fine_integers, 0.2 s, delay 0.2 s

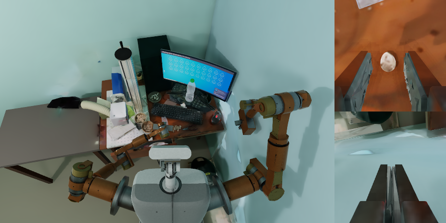R 370 -447 315, 4 0 -100, 100 -1 4, 0. L 498 41 37, 32 -6 -94, -14 -99 1, 20. Camera -165 -5 1384, 53 2 -85, -1 -100 -2
37023,-44671,31463,22115,21954,472,0,49766,4117,3738,30581,-2128,5130,1998

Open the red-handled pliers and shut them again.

37024,-44673,31466,22128,21935,465,0,50316,4404,4267,31059,-2096,2917,2030
